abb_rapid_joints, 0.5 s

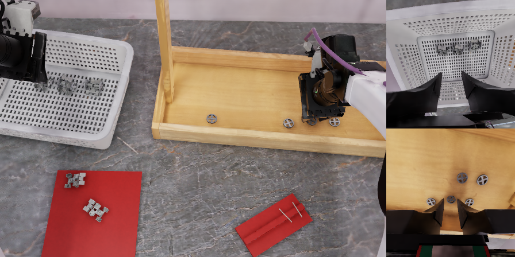R joints 4 121 89 -35 1 -2, 459 -267 26, 40 3 -92, 10 -99 1, 36. L joints 10 118 105 -47 10 16, 486 368 121, 50 -10 -86, -16 -99 2, 52. Camera -23 -3 841, 47 2 -88, 3 -100 0
T_ROB_R: MoveAbsJ [3.7,121.3,89.2,-34.9,1.2,-1.5], vmax, fine, tool0;
T_ROB_R: g_MoveTo 35.5;
T_ROB_L: MoveAbsJ [9.7,118.2,104.7,-46.5,10.3,15.9], vmax, fine, tool0;
T_ROB_L: g_MoveTo 52.2;

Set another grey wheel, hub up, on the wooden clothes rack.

T_ROB_R: MoveAbsJ [3.7,121.7,88.8,-34.1,1.3,-1.6], vmax, fine, tool0;
T_ROB_R: g_MoveTo 35.6;
T_ROB_L: MoveAbsJ [3.0,101.8,94.1,-51.3,-2.0,-5.1], vmax, fine, tool0;
T_ROB_L: g_MoveTo 47.9;
